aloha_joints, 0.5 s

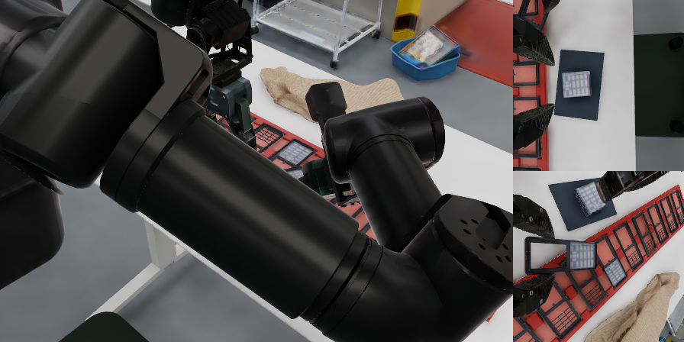R joints -36 -62 54 -119 -49 48 15, 410 -146 60, 28 51 -81, 86 -51 -2, 54. L joints -94 22 -115 -102 -11 -9 -65, 369 2 88, 1 -1 -100, 1 100 -1, 59. Camera -182 -559 763, 55 49 -67, 67 -75 0
[-1.643, 0.391, -2.007, -1.774, -0.195, -0.156, -1.137, 0.62, -0.627, -1.091, 0.949, -2.075, -0.856, 0.842, 0.256, 0.57]

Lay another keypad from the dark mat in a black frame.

[-1.587, 0.395, -2.014, -1.816, -0.224, -0.051, -1.140, 0.63, -0.487, -1.159, 0.777, -2.074, -1.186, 0.870, -0.153, 0.42]
